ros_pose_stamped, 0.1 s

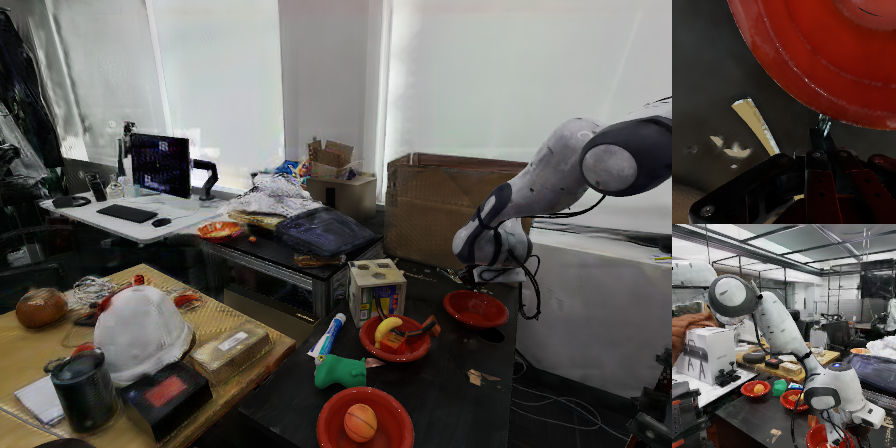R 654 -356 33, 23 -20 -95, 64 77 -1, 3. Camera 244 584 604, 71 -61 -35, -65 -76 1
pose: {position: {x: 0.6543, y: -0.3561, z: 0.0328}, orientation: {x: 0.338, y: 0.928, z: -0.057, w: 0.145}}
gripper: {position: 0.0033}

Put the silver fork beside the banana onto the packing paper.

pose: {position: {x: 0.6598, y: -0.3608, z: 0.0201}, orientation: {x: 0.345, y: 0.926, z: -0.056, w: 0.146}}
gripper: {position: 0.0000}
